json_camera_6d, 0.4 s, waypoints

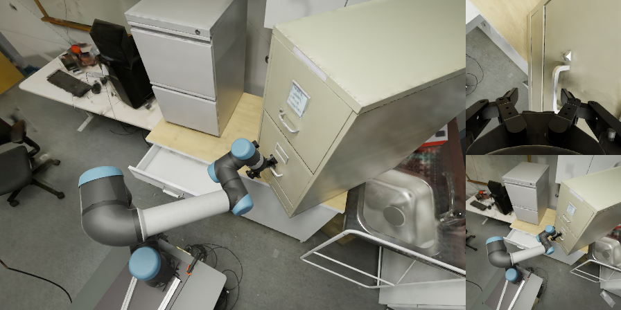R 152 74 1014, 42 34 84, 81 -56 -18, 70. Camera 1114, -1 -55 -83
{"arm": {"position": [0.152, 0.074, 1.014], "rotation": [-0.407, -0.758, 0.510, 0.810, -0.557, -0.181], "gripper": 0.070}}

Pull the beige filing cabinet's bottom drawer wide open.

{"arm": {"position": [0.156, 0.085, 1.032], "rotation": [-0.407, -0.758, 0.510, 0.810, -0.557, -0.181], "gripper": 0.070}}
